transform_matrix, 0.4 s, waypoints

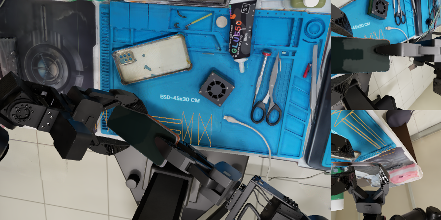R 257 -16 115, 24 91 -34, 26 28 93, 27. L 260 44 96, -34 -64 -68, -93 32 17, 74. Camera 537 -91 702, -34 13 -93, 16 -97 -19
right matrix: -0.936 0.255 0.242 0.257 0.311 0.280 0.908 -0.016 0.164 0.925 -0.341 0.115; gripper: 0.027
left matrix: -0.106 -0.933 -0.343 0.260 -0.697 0.316 -0.644 0.044 0.709 0.171 -0.684 0.096; gripper: 0.074

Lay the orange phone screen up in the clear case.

right matrix: -0.936 0.256 0.243 0.253 0.313 0.282 0.907 -0.030 0.164 0.925 -0.344 0.120; gripper: 0.028
left matrix: -0.106 -0.934 -0.342 0.260 -0.698 0.315 -0.643 0.044 0.708 0.170 -0.685 0.096; gripper: 0.058
